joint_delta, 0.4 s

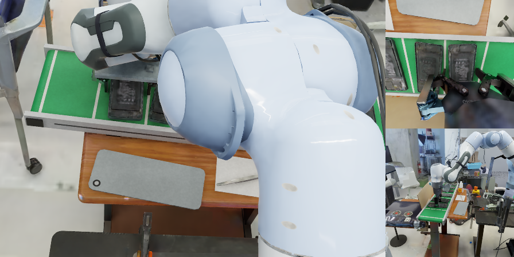R joints 7 46 7 -93 -8 137 22, 660 156 46, -3 -1 -100, 7 100 -1, 88. Camera 1 200 893, 54 -18 -82, -9 -98 15

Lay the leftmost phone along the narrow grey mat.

R498504501500499520495500
